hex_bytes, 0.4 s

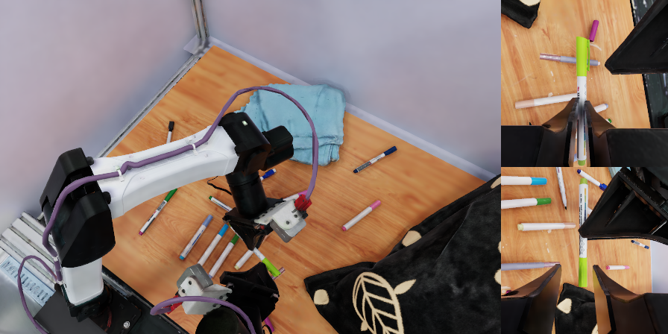R 1 614 77, -12 55 83, 54 -66 52, 33. L 4 634 134, 29 66 -69, -69 -35 -63, 9. Camera 772, -1 90 43, 100 1 0

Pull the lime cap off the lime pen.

6A37EE8B67EF7E981DA31800800800800800800FFF
